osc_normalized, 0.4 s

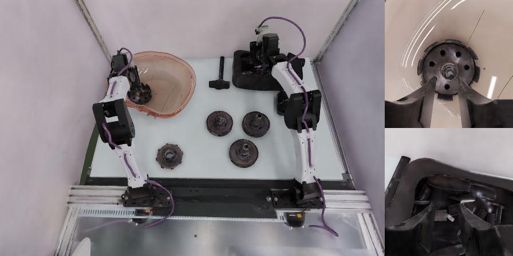R 668 -183 139, 86 16 -48, 18 -98 0, 34. L 528 411 113, 67 13 -73, 20 -98 0, 31. Camera -156 64 950, 46 6 -88, 2 -100 -6

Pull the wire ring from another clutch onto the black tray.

[0.002, -0.005, 0.003, 0.000, 0.000, 0.000, 0.21, 0.004, 0.000, 0.058, 0.000, 0.000, 0.000, 0.27]
